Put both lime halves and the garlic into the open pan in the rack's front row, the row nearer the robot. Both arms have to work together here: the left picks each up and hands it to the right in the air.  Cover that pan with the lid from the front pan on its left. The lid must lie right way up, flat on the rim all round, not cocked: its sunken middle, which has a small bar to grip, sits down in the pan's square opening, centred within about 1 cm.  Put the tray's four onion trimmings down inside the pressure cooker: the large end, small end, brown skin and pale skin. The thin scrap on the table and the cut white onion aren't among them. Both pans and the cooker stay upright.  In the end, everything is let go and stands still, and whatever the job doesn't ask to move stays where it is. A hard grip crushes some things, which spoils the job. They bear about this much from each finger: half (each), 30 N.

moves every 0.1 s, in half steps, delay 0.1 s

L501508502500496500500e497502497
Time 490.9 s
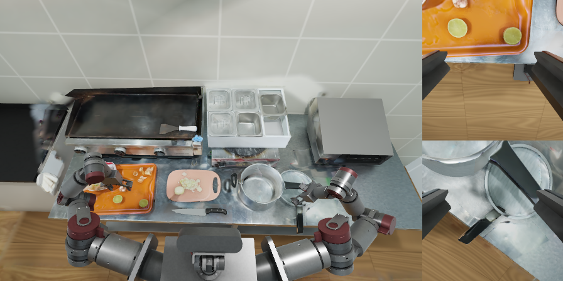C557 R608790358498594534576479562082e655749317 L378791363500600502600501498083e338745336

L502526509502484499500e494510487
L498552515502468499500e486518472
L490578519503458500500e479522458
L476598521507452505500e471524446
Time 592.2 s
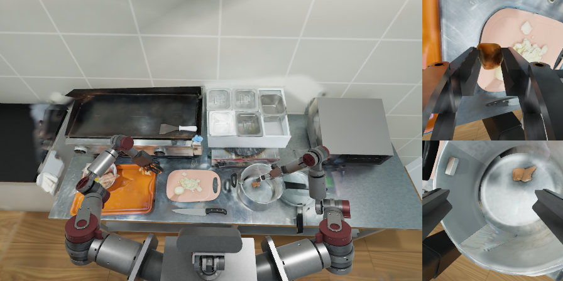C557 R568801381463592514590531531080e623764332 L425821404552586494585450519022e360744350

L761308415437480419490e572518519
L683356435458492443490e554512513
L649336430454500445490e555512511
L669256405428504427490e574514512
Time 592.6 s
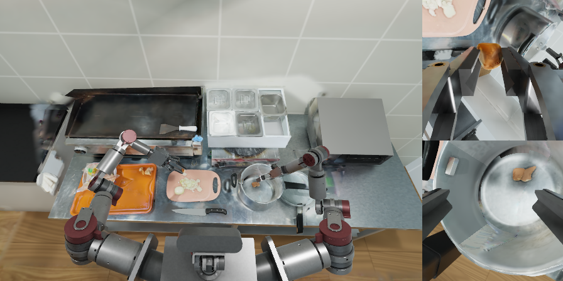C557 R568801381463592514590531531080e623764332 L464789390584548476554432551022e370747352

L611328432454508450490e555508508
L570340441460512458490e548508503
L560298434447516448490e554512501
L541312437454520450490e555510499
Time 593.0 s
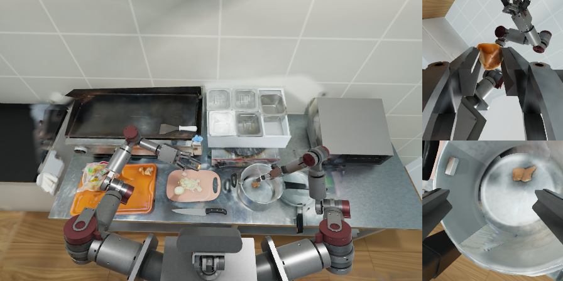C557 R568801381463592514590531531080e623764332 L484746376591499459532440573022e380749353

L516388464471514470490e535504501
L507456486489506488490e517500501
L502490496
hold
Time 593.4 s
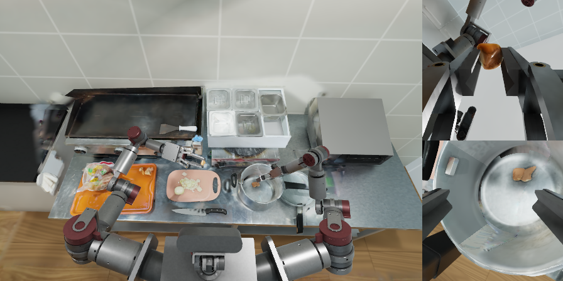C557 R568801381463592514590531531080e623764332 L486732371587482454530446579022e386750353

hold
hold
hold
R478494506505500503500e492504499
R422476518515504514500e469516498
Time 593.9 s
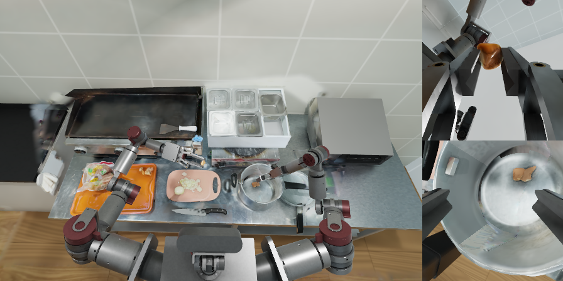C557 R567801382463592515590531531080e621766331 L486732371587482454530445578022e386750353

R350444523525506529500e438528496
R292400515534506545500e411536490
R261350492536508562500e395538480
R260304460532506573500e387536471
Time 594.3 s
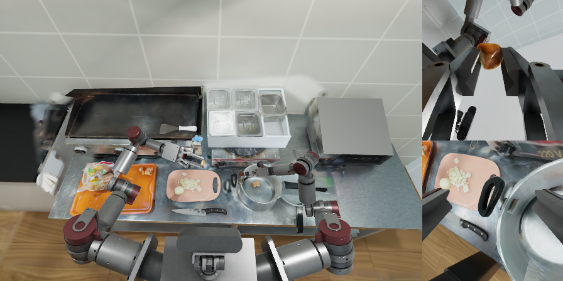C557 R528780385440571537580551533080e607770329 L486732371587482454530445578022e386750353

R292276430526502578500e387528466
R343274415519500576500e400522462
R399308418511500565500e423514464
R447378443507498542500e452508476
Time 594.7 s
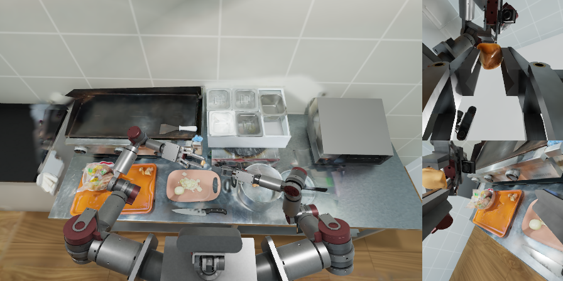C557 R495736370415525546545579541080e589775324 L486732371587482454530445578022e386750353

R480452475503498516500e481504487
R498492494
hold
hold
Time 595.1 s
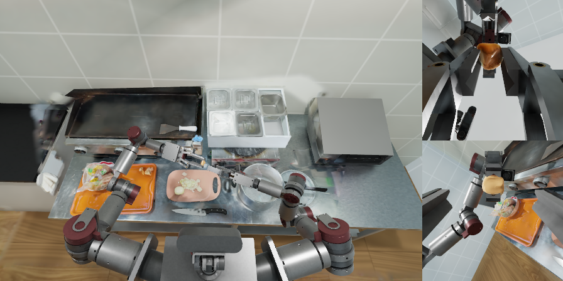C557 R493730367413518545539582543080e584776321 L486732371587482454530445578022e386750353

hold
R479500513e492498499
R445508538e476498497
R438512538e475498496
R466508516e486500496
R491500502
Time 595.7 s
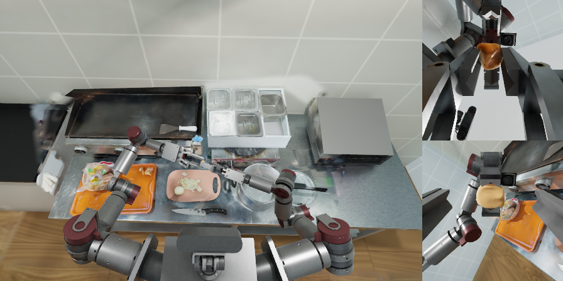C557 R484732373413519545539582542080e582775321 L486732371587482454530445578022e386750353

hold
hold
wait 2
R500500500500500500460
R500500500500500500460
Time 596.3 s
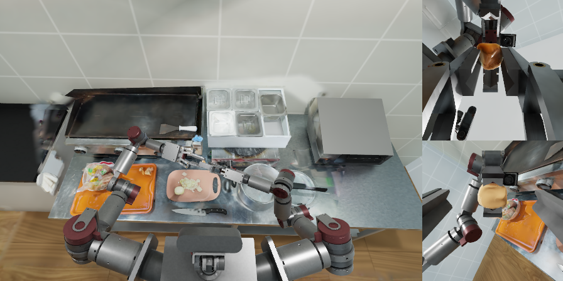C557 R484732373413518545539582542071e581775321 L486732371587482454530445578022e386750353

R498500501500500500460
R498500501500500500460
R500500500500500500463
R500500500500500500473
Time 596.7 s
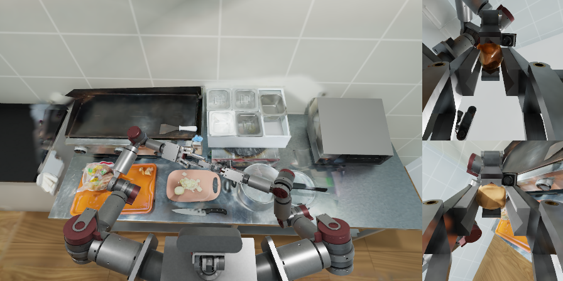C557 R484732373413519545539582542028e581775321 L486732371587482454529445578022e386750353

R500500500500500500473
R500500500500500500473 L500500500500500500528
L500500500500500500528
L500500500500500500521
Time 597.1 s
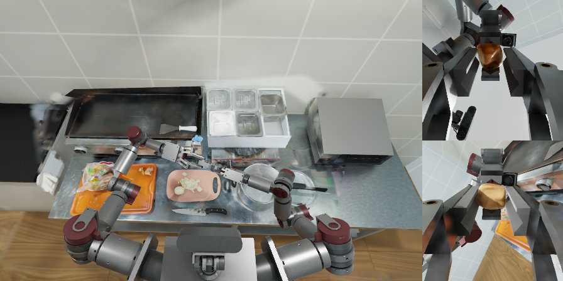C557 R484732373413519545539582542028e581775321 L486732371587482454530446579044e386750353

L500500500500500500505
hold
hold
R509524511501500492490e512500505
R542592535496500471490e537498515
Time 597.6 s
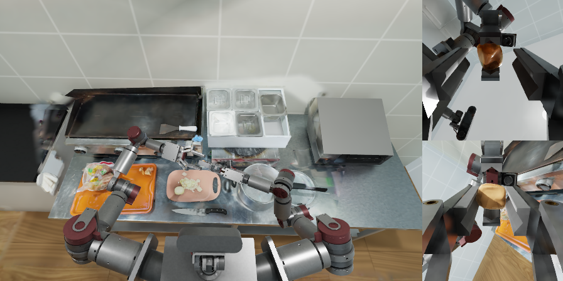C557 R484733373413520545540581543028e584775322 L486732371587482454530446579048e386750353

R591672561491500447490e572496527
R651724572485500428490e600490535
R714734562477498422490e618480535
R757712535470494423490e627472529
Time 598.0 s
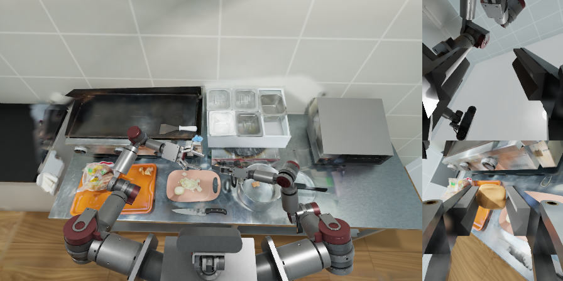C557 R512776385431562539573557537028e599773327 L486732371587482454530446579048e386750353

R772668503465494433490e625464521
R754614480465494448490e613462510
R703568468471496464490e589468502
R626532474480500480490e555478499
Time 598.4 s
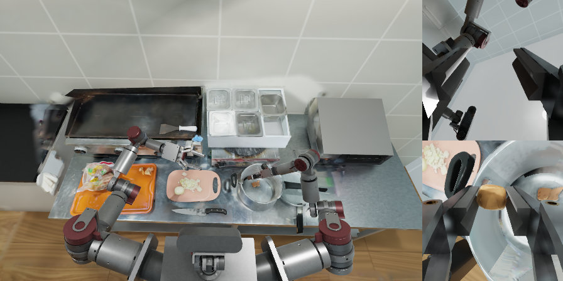C557 R561803382460590517589533532028e619768330 L486732371587482454530446579048e386750353

R550510491492500491490e523490501
R510500499
hold
hold
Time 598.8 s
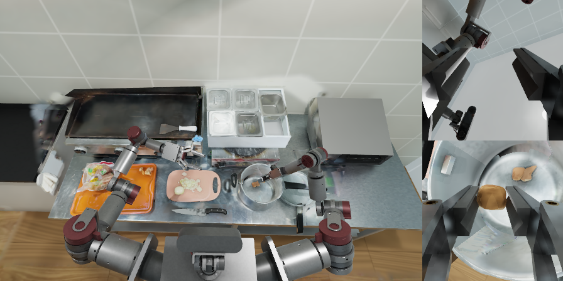C557 R567804381464592514590531531028e624766330 L486732371587482454530446579048e386750353

hold
R500522503497502497490e496504498
R499574508491504487490e479514497
R506636510486502472490e460522497
R521676503486498459490e449526497
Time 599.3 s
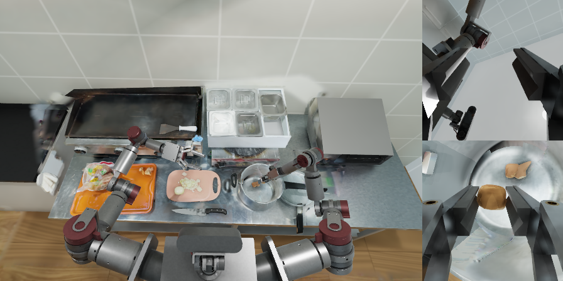C557 R569819383474596510593522528028e621768330 L486732371587482454530446579048e386750353

R540680494489494451490e447526494
R550648491493490453490e452522494
R537590491496492469490e468512496
R514534495499496487490e487506498
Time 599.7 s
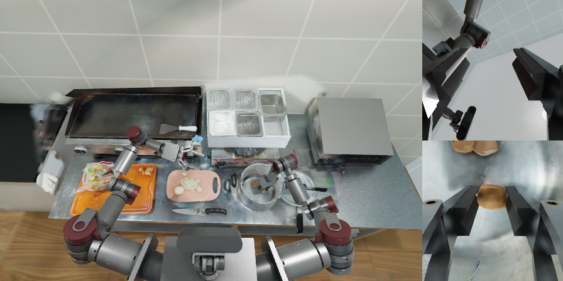C557 R579849382505600503595495531028e613772329 L486732371587482454530446579048e386750353

R502506499
R498500501
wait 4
R500500500500500500514
R500500500498500501514
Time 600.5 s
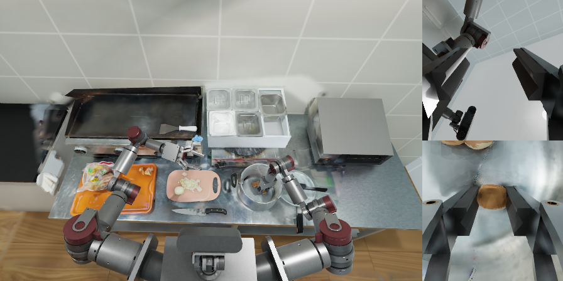C557 R579849382506600504595494532028e612772329 L486732371587482454530446579048e386750353

R500500500500500500512
hold
R499460498
R496418495498500501500
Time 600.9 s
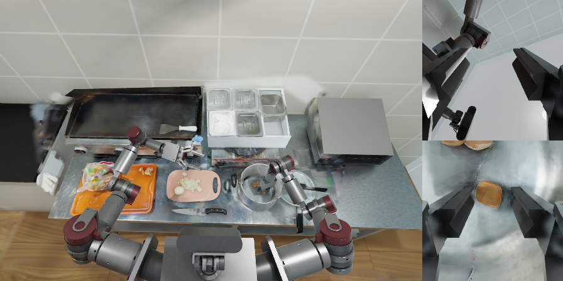C557 R578847381506600503594493533040e612771330 L486732371587482454530446579048e386750353

R490400501502502511500
R486400502505502517500
R484406500506502524500
R480410502508502530500
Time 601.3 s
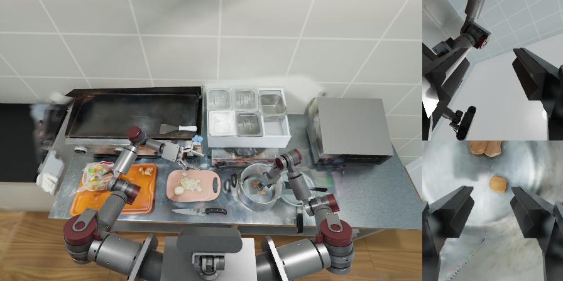C557 R574826381493600506594505532040e615768332 L486732371587482454530446579048e386750353

R483412502509504532500
R482414500508504530500
R482412500506502532540
R480412502508502533540
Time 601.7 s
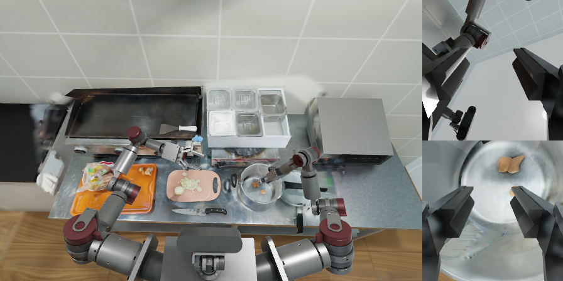C557 R569807381470595511592525532052e620766332 L486732371587482454530446579048e386750353

R490450501505502517529
R499488498501502504510e513494499
Re511496501
hold
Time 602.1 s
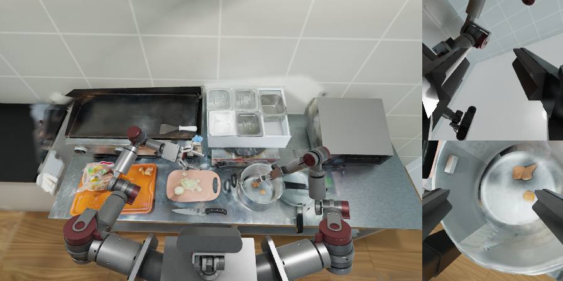C557 R568801381463592513590532531080e623765331 L486732371587482454530446579048e386750353

hold
hold
L501516504501500504500e500496503
L502558511509496519500e491494502
L496616522517492538500e476494500
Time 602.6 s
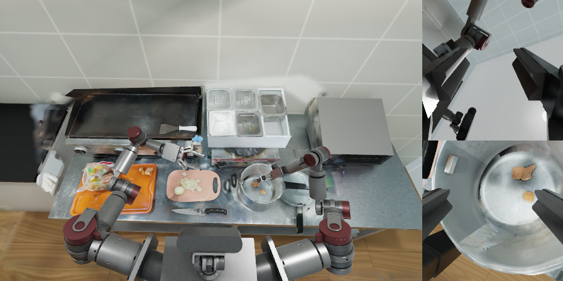C557 R568801381463592513590532531080e624765331 L487737372588488455532445577048e384750353

L479672540523486554500e463494500
L448716556531484569500e453492498
L405746573537484579500e448488498
L355752590541484586500e446486497
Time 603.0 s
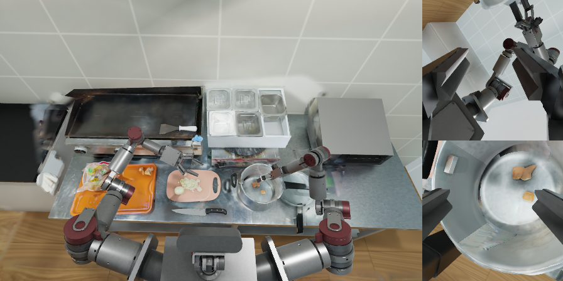C557 R568801381463592513590532531080e624765331 L477779382586539467550448569048e377748353

L308742599544488589500e444486494
L269714604547494589500e445486492
L248674601545498585500e444488488
L245632591543504579500e446488487
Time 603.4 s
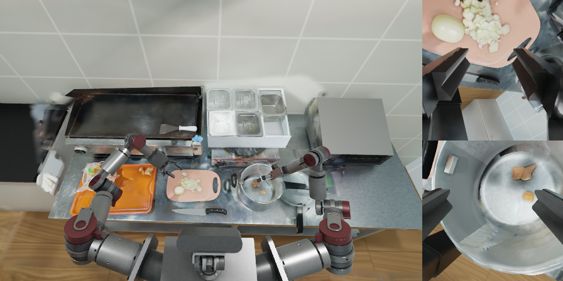C557 R568801381463592513590532531080e624765331 L433824403544590493575468558048e367745352

L258592576538510573500e451488487
L289558563531512563500e461490489
L331534547522514550500e470492490
L377518533516512536500e478494493
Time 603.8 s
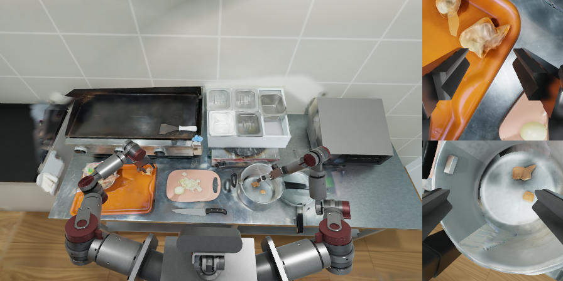C557 R568801381463592513590532531080e624765331 L389838417500599514588493547048e358743350

L429506520509506522500e486496496
L471502507502502509500e495498497
L496500501
hold
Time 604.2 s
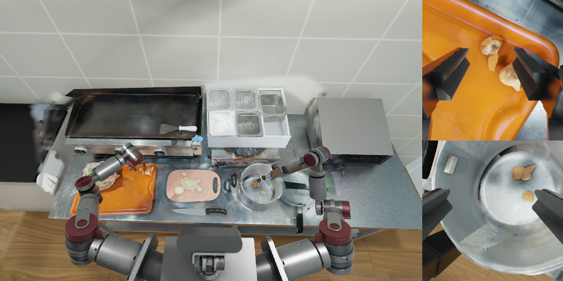C557 R568801381463592513590532531080e624765331 L381839419491598518590500544048e356742349

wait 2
L498512501500504500500
L497522505
L497528505500504500500
L497528505500506500500
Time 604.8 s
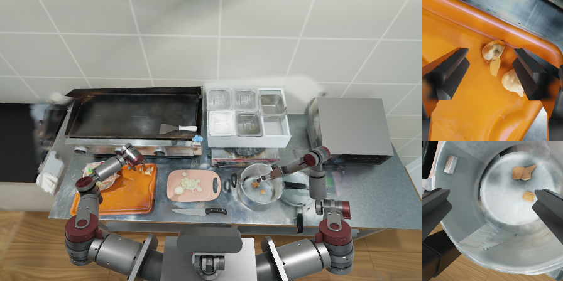C557 R568801381463592513590532531080e624765331 L379843421491598519591500542048e357743349

L497528505500506500500
L497528505500506500500
L498528504500506500500
L497528503500506500500
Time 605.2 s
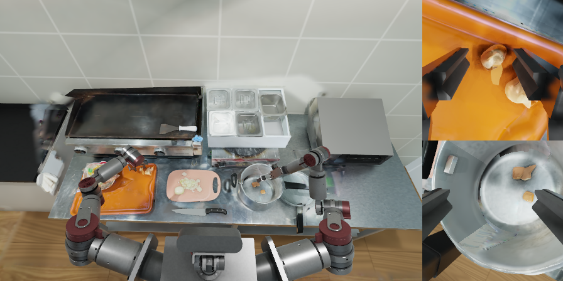C557 R568801381463592513590532531080e624765331 L378848422492598519593500537048e359745349

L498516501500504500493
L502506499500500500493
L502500499500500500486
L500500500500500500486
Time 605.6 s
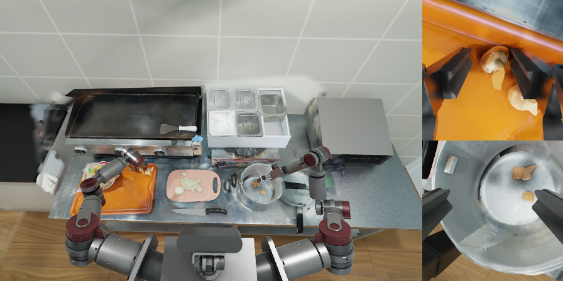C557 R568801381463592513590532531080e624765331 L378850422493598519593500536039e360746349

L500500500500500500486
L500500500500500500486
L500500500500500500486
L500500500500500500486
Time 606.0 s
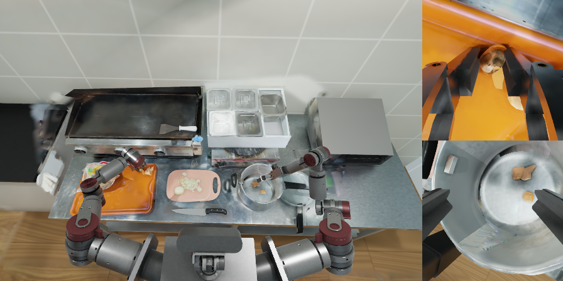C557 R568801381463592513590532531080e624765331 L378850422493598519593500536024e359746349

L500474497500500500493
L503446495500500500493
L499434496500500500493
L497432497
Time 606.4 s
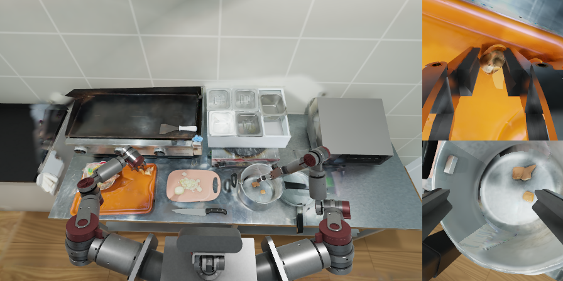C557 R568801381463592513590532531080e624765331 L379843420493598518594500535024e357744349

L497460500
L497486503
hold
hold
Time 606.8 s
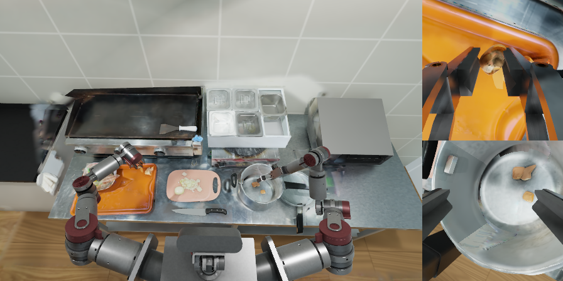C557 R568801381463592513590532531080e624765331 L379837420493598519594500535024e355741349

hold
L513500497499498496490e500502500
L548496487494494484490e507504502
L597488474486488469490e519506507
L647476459480486456490e530508510
L694456445472486444490e537510512
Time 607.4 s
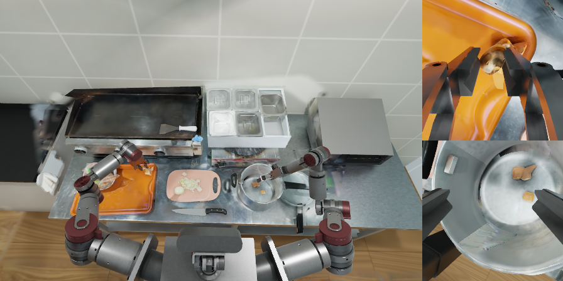C557 R568801381463592513590532531080e624765331 L397835415511599510589485543024e358742350

L728426430465486433490e546512513
L752388414458490422490e552516513
L756346400453496416490e555518511
L742304394450502413490e559516509
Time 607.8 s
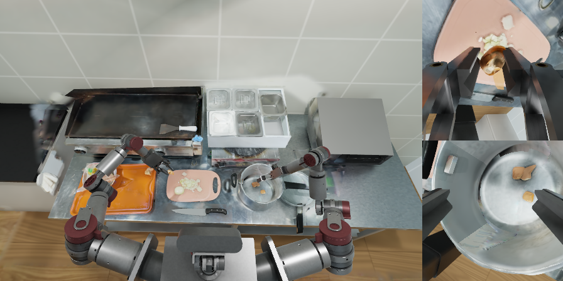C557 R568801381463592513590532531080e624765331 L446813398561578486568457559024e367745352

L709272396452510412490e560516508
L667254402453514413490e561516505
L619254414457516421490e558514502
L572274431462518430490e552512502
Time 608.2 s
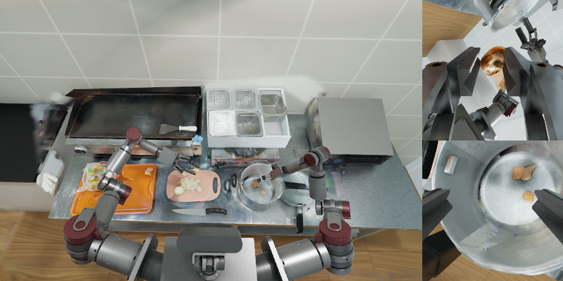C557 R568801381463592513590532531080e624765331 L482763379591520463542445572024e378748353

L535308448468516440490e545508500
L514356464476512455490e533508498
L503418482488508474490e520504498
L502470493496504490490e508500501
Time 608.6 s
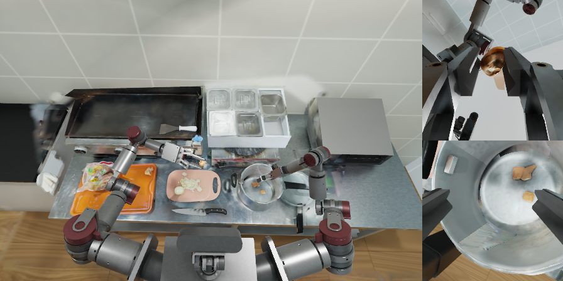C557 R568801381463592513590532531080e624765331 L486733371587482454530446579024e385750353

L502492499
hold
hold
hold
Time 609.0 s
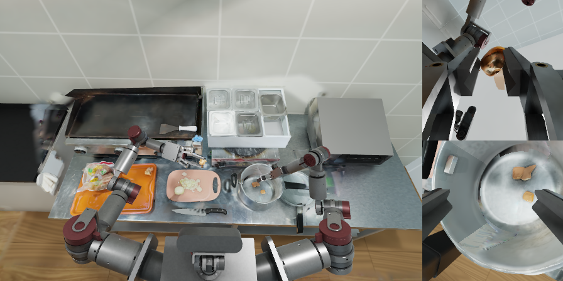C557 R568801381463592513590532531080e622765331 L486732372587482454530446579023e386750354

R480494504504500502500e491502502
R424476516513502512500e469514501
R352444526527506527500e438526496
R290400519534508545500e411536490
R257350496536508562500e393538482
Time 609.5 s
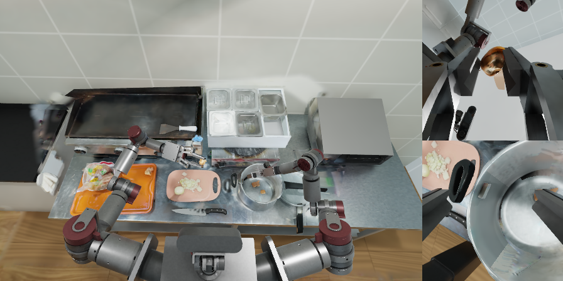C557 R542789386448580531585543531080e612769330 L486732371587482454530446578023e386750354

R257306460533506574500e386536473
R289276430527502580500e386530464
R340274412521500575500e397520465
R396308415512498562500e420510469
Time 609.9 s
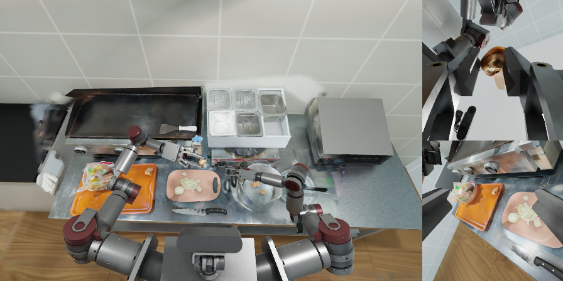C557 R499746375418535546554575539080e593775325 L486732371587482454530446578023e386750354

R446378441507496539500e449506478
R480452475503498516500e481504487
R495490494
hold
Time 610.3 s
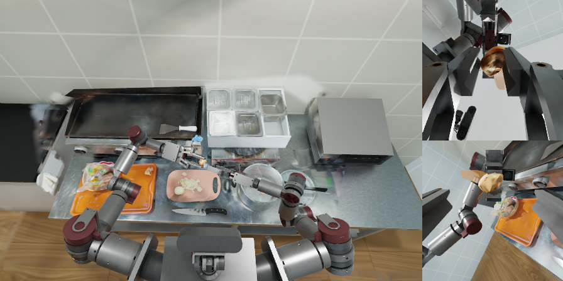C557 R493731367413519546540581543080e584775322 L486732371587482454530446578023e386750354

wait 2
R481500514e492500499
R443502542e474494501
R435504544e469492501
R463502519e483496499
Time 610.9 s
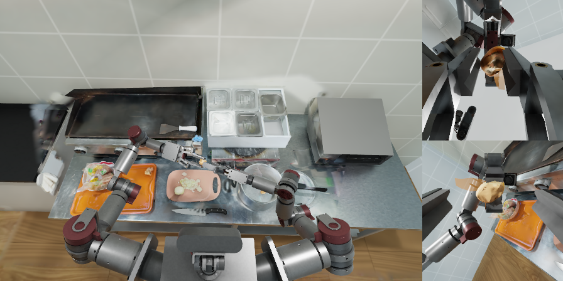C557 R484731374413519546540582542080e582775322 L486732371587482454530446578023e386750354

R490500504
hold
hold
hold
